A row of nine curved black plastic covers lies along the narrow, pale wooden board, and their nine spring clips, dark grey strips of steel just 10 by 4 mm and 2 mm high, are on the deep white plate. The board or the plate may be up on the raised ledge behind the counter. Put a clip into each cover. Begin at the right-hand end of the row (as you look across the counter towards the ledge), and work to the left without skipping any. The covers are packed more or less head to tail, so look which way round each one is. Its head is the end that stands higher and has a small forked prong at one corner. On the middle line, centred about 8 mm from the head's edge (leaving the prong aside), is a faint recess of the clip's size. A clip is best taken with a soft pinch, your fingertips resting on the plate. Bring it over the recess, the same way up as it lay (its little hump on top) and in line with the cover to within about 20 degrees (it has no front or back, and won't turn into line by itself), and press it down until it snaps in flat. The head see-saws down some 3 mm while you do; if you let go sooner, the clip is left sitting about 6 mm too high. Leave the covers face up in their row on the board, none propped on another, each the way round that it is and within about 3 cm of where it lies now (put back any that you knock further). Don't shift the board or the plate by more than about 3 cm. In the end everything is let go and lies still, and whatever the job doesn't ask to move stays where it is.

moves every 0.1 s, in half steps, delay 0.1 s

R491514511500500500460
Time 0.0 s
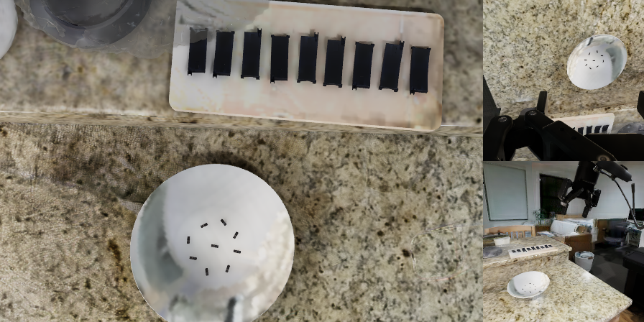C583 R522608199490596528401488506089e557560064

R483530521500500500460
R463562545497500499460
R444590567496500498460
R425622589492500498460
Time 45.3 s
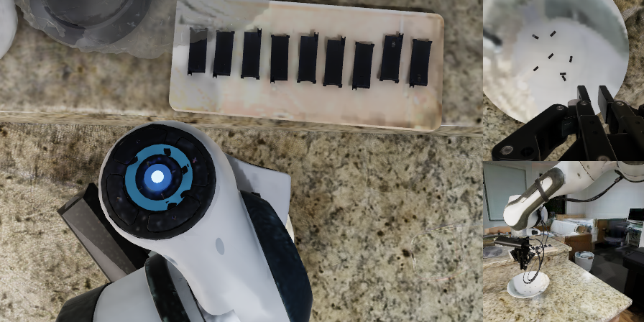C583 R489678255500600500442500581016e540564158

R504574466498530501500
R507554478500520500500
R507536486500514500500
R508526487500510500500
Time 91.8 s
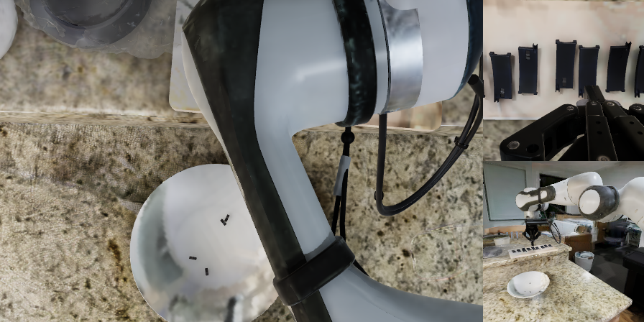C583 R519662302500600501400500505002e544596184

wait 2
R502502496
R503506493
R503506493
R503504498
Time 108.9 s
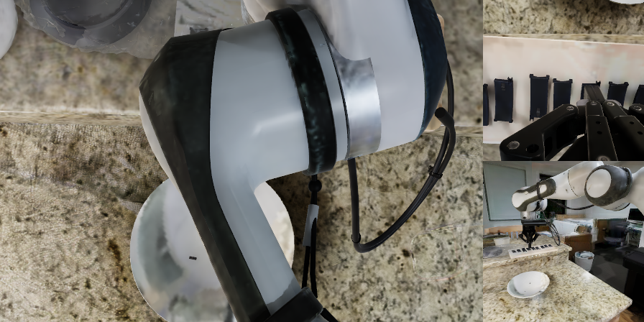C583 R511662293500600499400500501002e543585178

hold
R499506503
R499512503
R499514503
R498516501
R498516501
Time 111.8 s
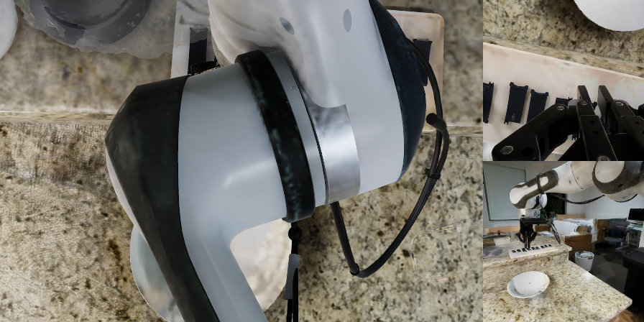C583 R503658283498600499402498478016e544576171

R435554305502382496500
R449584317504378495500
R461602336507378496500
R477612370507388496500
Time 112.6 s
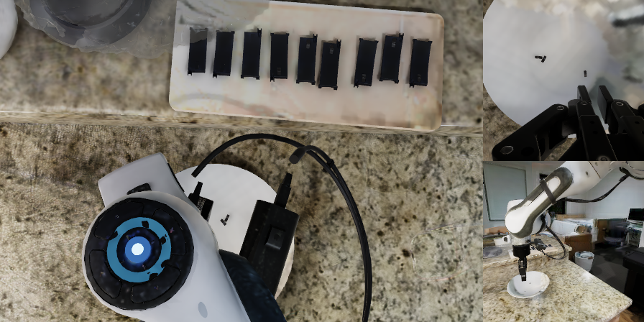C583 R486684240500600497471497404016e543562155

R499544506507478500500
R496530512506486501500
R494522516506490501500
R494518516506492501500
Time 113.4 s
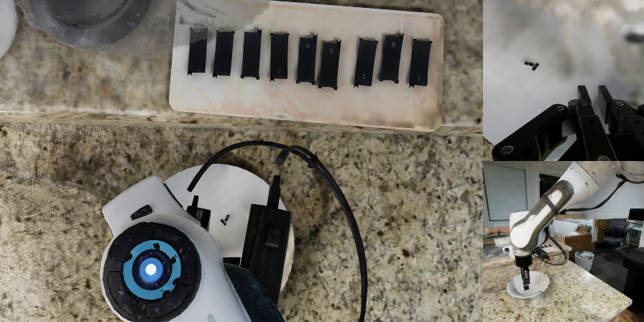C583 R486693238500600497482497402016e543564158

R492516517506496501500
R492512517506496501500
R495512518507496500500
R495508518506496498500
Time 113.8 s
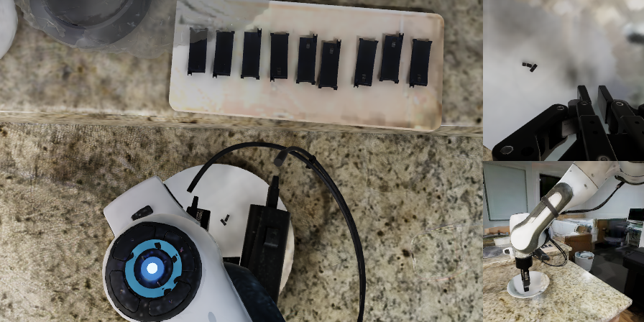C583 R486695238500600497483497402016e543564158

R497508517506496498500
R497506517506498498500
R495506518506498498500
R495504518506498498500
R495504518506498498500
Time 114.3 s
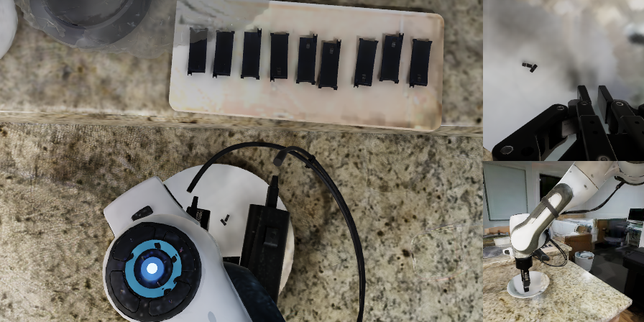C583 R486695238500600497483497401016e543565159

R495504513
R493504512
R494502509
R494500506
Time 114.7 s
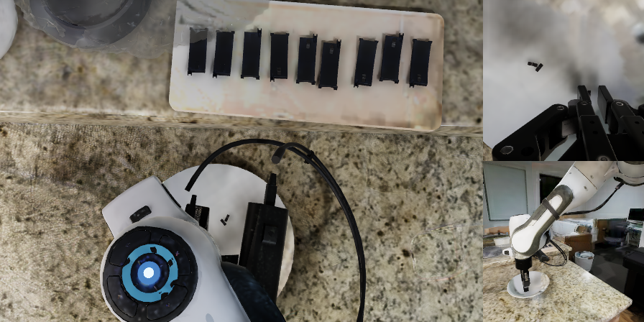C583 R486696240501600500484500401016e543565159

R495498503
R497498502
hold
hold
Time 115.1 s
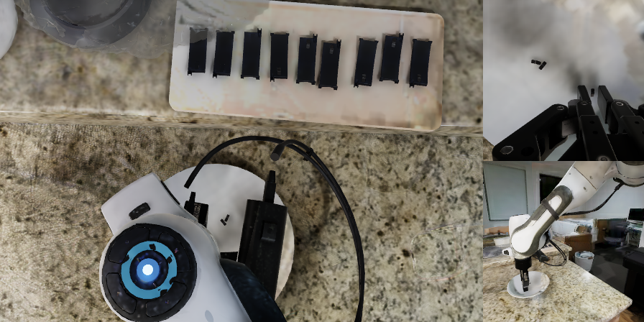C583 R486696241501600500484500401016e543565160

hold
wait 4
R502506499
R500512500
R500514500
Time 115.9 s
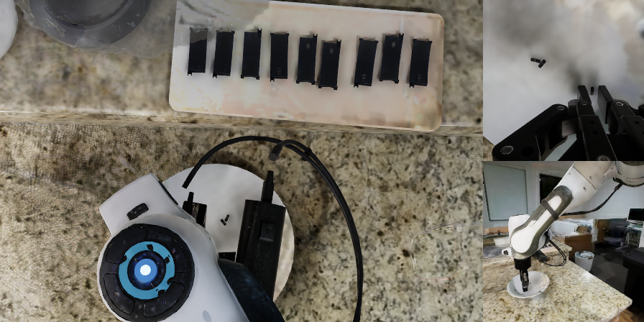C583 R485696241501600500484500401016e543565160

R500518500
R500518500
R499516503
R500500500
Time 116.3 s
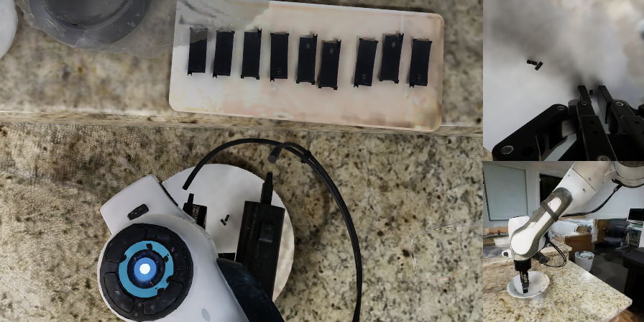C583 R485698240501600499484499401016e543566161

hold
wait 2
R500500500500500500485
R500502500500500500485
R500502500500500500487
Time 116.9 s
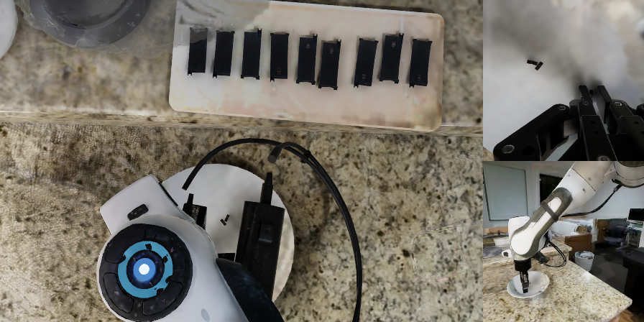C583 R485698240501600499484500401013e543566161

hold
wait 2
R501482502
R501464502500502500498
R505424514501518502498
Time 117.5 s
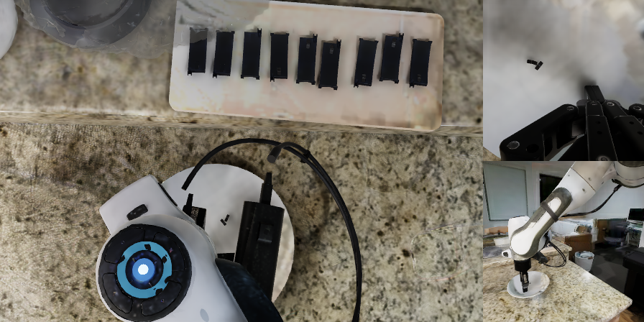C583 R485697240501600500484500401002e543566160

R509388520501534502498
R519354543501558502498
R530334562501574504498
R540338594501590504498
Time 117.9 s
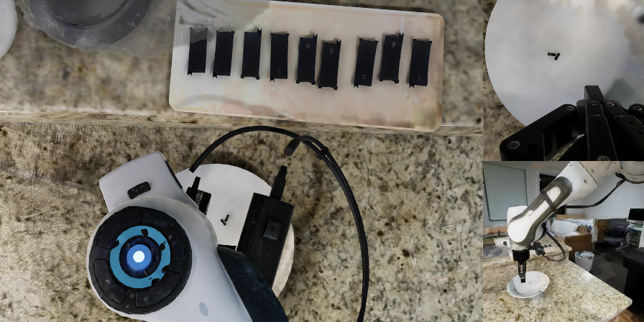C583 R485687245500600502471502404002e543564157

R545352617502600506498
R547382637500606507498
R542406651500610510498
R533438656498608511498
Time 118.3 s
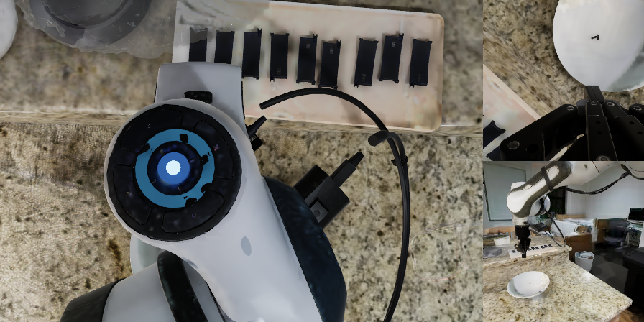C583 R494661265500600508424506435002e544563156

R527460661498604511498
R520482651498592511498
R516494641498582511498
R510506619497560509498
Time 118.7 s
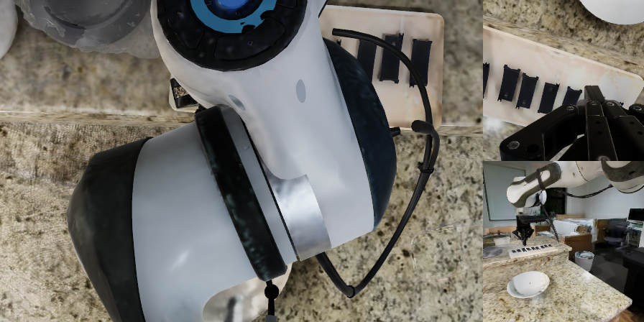C583 R502653288502599512402504481002e542573167

R507514599496542508498
R500516568494524506498
R496518544494512506498
R493516522494506506498
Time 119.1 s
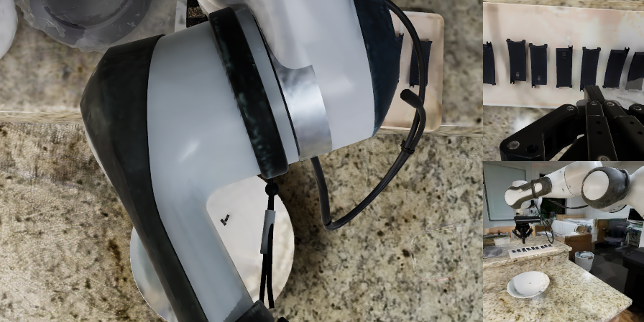C583 R504655301503599512400503502002e539588178

R496514508496504505498
R497510499496502505498
R499510496496502505498
R502508496496502505498
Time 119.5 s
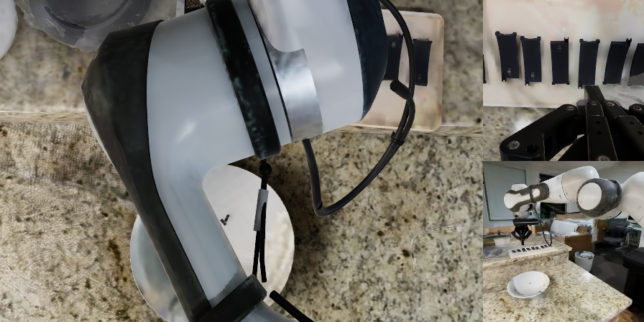C583 R503659304502599512400502504002e538593181

R502510496496502505498
R502512496496502505498
R501512497496502505498
R501510497496502505498
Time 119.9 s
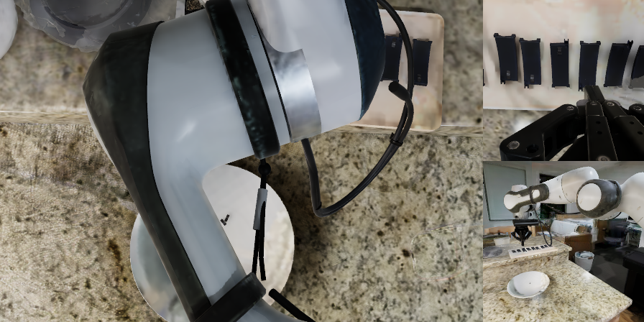C583 R503660304503599511400502504002e538594181

R502510499
R502506499
hold
hold
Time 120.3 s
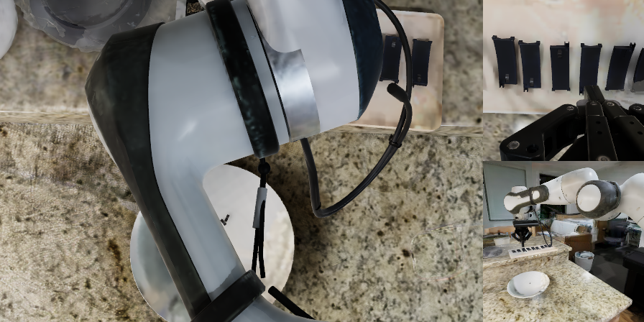C583 R503661303503599510400502504002e538594181

hold
hold
hold
hold
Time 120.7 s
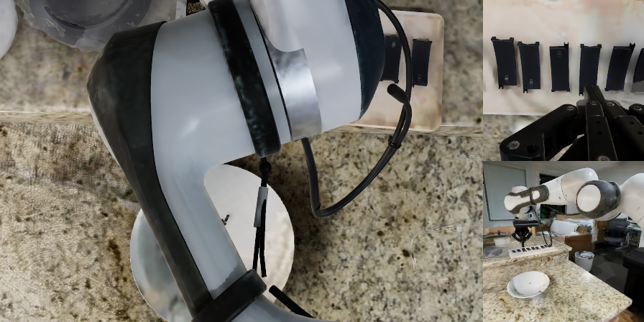C583 R503661303502599510400502504002e538594181

hold
hold
hold
hold
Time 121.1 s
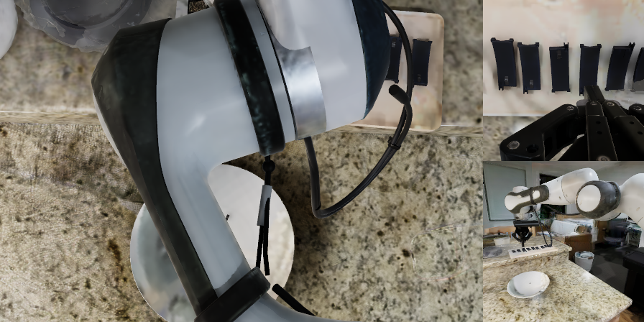C583 R503661303501600510400500505002e538594182

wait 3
R498504494
R499508491
R499508491
R499508491
R500506493
R500504493
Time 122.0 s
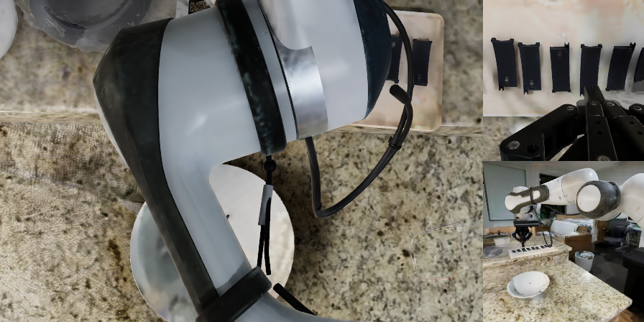C583 R503662303501600510400500505002e539594182

R502504492
R502500492
R503496493
R503492493
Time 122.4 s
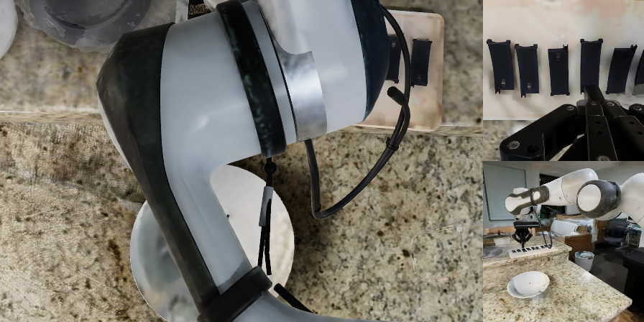C583 R503663303500600510400500505002e539594181

R502492496
R502496496
hold
hold
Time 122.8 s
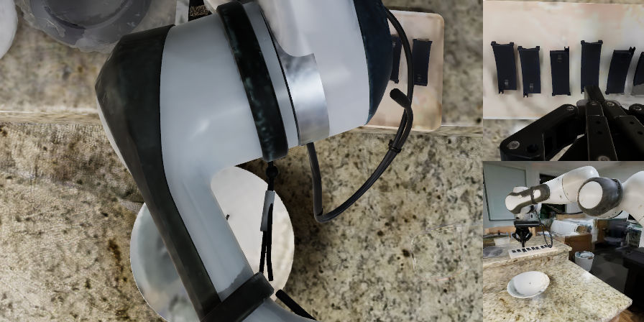C583 R503662302500600510400500505002e539593181

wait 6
R499506503
R499512503
R499514503
R499518503
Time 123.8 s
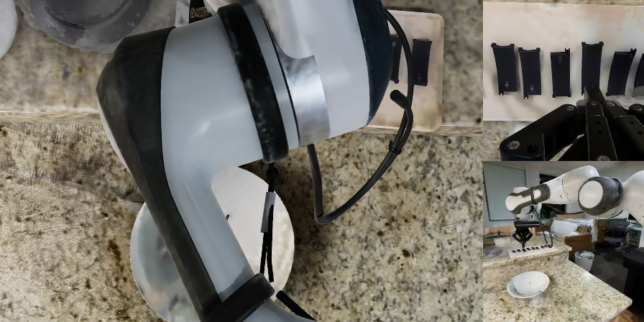C583 R503662302500600510400500505002e539592181

R499518503
R499516503
R499516503
R499516503
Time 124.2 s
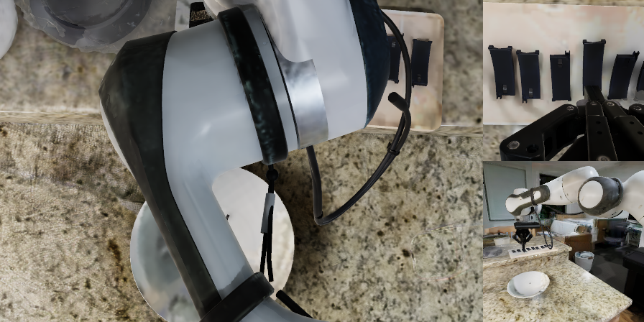C583 R503664302500600509400500504002e539592181

R501516502
R502518499
R502516499
R502516496
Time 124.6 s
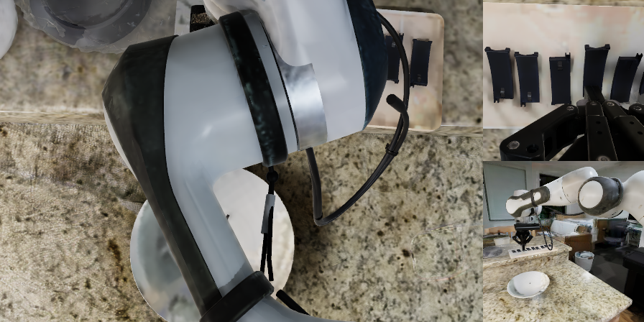C583 R503666302500600510400500504002e539592181

R503518493
R503522491
R503522491
R500500500500500500498
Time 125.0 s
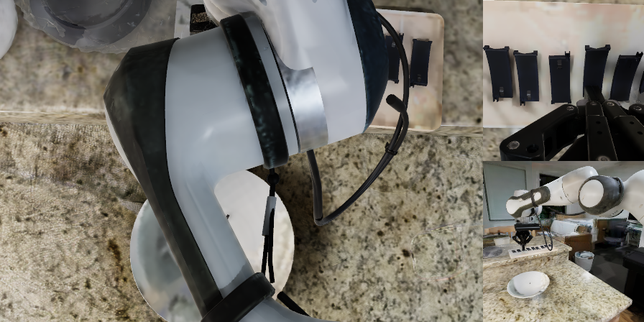C583 R503666302500599511400499504002e539592180

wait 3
R500492500
R500482500
R500474500
R500468500
